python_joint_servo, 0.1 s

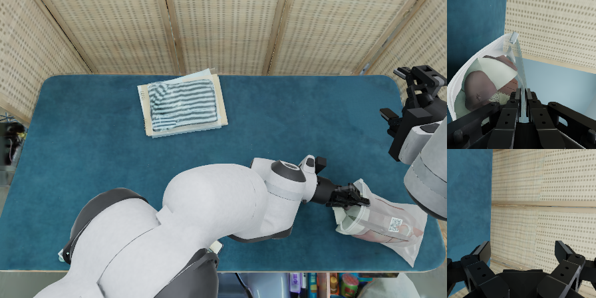R joints -27 -12 21 -132 92 160 125, 620 -306 403, 84 22 -50, 48 13 87, 85. L joints -23 47 -22 -100 -104 126 5, 443 -363 132, -13 -98 -15, 18 -17 97, 6. Camera 270 15 871, 36 3 -93, 11 -99 1
right.servo_j([-0.471, -0.201, 0.371, -2.304, 1.614, 2.793, 2.189])
right.gripper.move(0.085)
left.servo_j([-0.396, 0.819, -0.381, -1.746, -1.809, 2.201, 0.082])
left.gripper.move(0.006)

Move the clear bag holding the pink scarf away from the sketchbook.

left.servo_j([-0.417, 0.889, -0.381, -1.686, -1.827, 2.211, 0.110])
left.gripper.move(0.000)
